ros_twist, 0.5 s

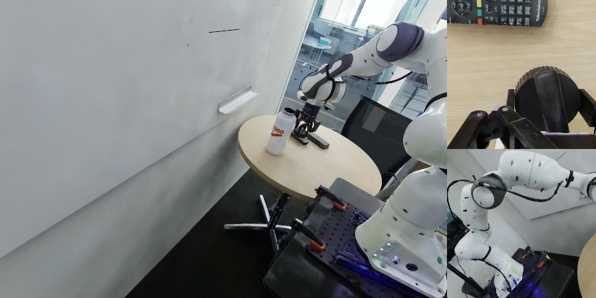R 455 -528 101, 2 0 -100, -96 29 -2, 68. Camera 165 678 685, 42 -71 -56, -77 -61 19

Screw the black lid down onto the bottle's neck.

twist: {linear: {x: 0.010, y: 0.114, z: 0.228}, angular: {x: -0.03, y: -0.01, z: 0.86}}
gripper: {position: 0.028}
